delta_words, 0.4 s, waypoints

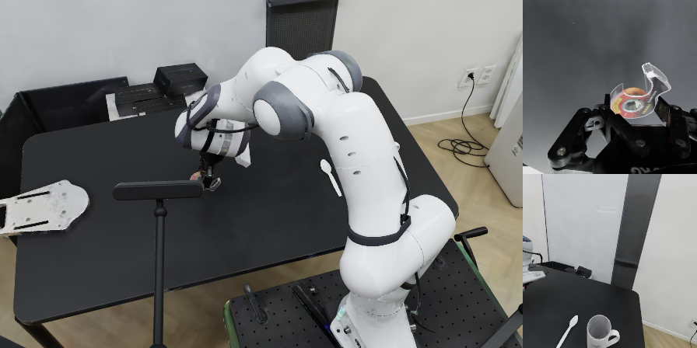R -182 1132 901, -34 94 -8, 9 -5 -99, 64. Camera 1183, 0 77 63, 100 0 0

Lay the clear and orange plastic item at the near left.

R left 79 up 14 near 155 tipaway 1 ccw 38 tipleft 5 close 41
